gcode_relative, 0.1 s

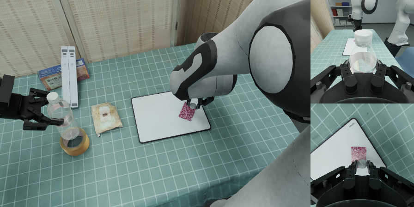R 422 -288 76, 1 1 -100, -62 -78 -1, 27. L 422 184 217, -9 -87 -48, -100 10 2, 62. Camera -8 4 803, 54 -16 -83, -28 -96 1

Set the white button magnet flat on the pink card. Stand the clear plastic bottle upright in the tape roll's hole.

T1 G91 G1 X0.8 Y1.8 Z0.2 A0.0 B0.0 C0.0 S0.0
T2 G91 G1 X-1.8 Y1.7 Z-0.2 A-0.8 B0.0 C0.0 S22.1
